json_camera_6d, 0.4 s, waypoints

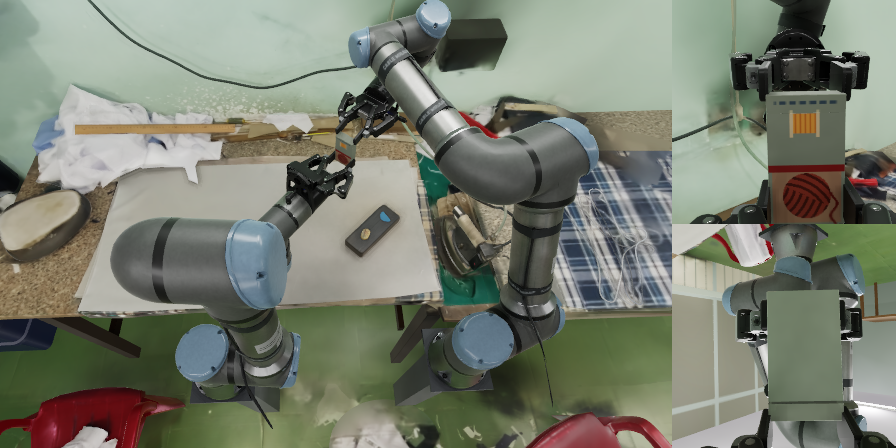R 27 -205 883, -60 76 -25, 80 53 -30, 48. L 19 -159 941, 60 -67 44, 80 52 -30, 48. Camera 1078, 1 -50 -87
{"right": {"position": [0.027, -0.205, 0.883], "rotation": [0.095, 0.377, 0.921, 0.798, 0.525, -0.297], "gripper": 0.048}, "left": {"position": [0.019, -0.159, 0.941], "rotation": [0.026, -0.532, -0.847, 0.798, 0.521, -0.303], "gripper": 0.048}}

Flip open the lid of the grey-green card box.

{"right": {"position": [0.021, -0.201, 0.876], "rotation": [0.369, -0.028, 0.929, 0.794, 0.529, -0.300], "gripper": 0.007}, "left": {"position": [0.019, -0.159, 0.942], "rotation": [0.026, -0.533, -0.846, 0.798, 0.521, -0.304], "gripper": 0.007}}
